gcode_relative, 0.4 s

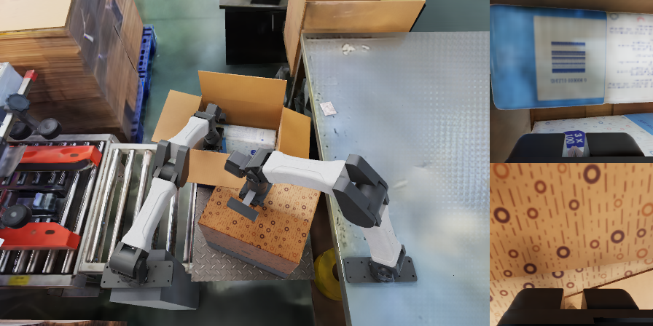R 269 -21 341, 8 0 -100, 52 86 4, 0. L 501 150 139, 16 -18 -97, -15 -98 15, 0. Camera -122 46 1212, 48 -1 -88, -2 -100 0

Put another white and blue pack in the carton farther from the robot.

T2 G91 G1 X-0.1 Y0.0 Z-0.8
